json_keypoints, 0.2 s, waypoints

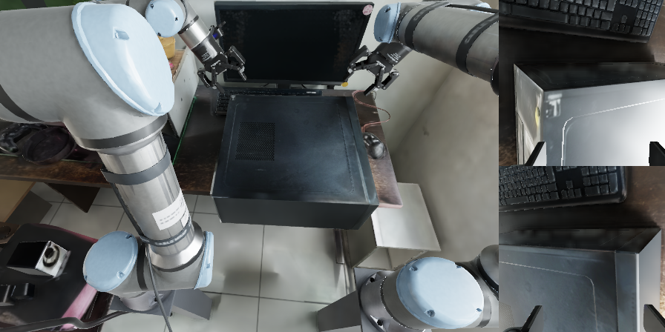R 570 -243 236, -13 53 -84, -7 -85 -53, 88. L 564 136 234, -11 -54 -84, 10 -84 53, 88. Camera -111 -1 748, 57 9 -82, 10 -99 -4
{"right": {"points": [585.5, -307.1, 336.9, 574.1, -197.7, 264.8, 566.8, -288.8, 208.0]}, "left": {"points": [577.1, 199.9, 334.2, 568.8, 90.1, 262.3, 558.5, 180.9, 205.4]}}

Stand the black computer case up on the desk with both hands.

{"right": {"points": [586.8, -307.0, 331.5, 575.1, -197.2, 260.0, 567.6, -288.0, 202.8]}, "left": {"points": [578.4, 199.4, 328.6, 570.0, 88.9, 257.7, 559.6, 179.2, 200.0]}}
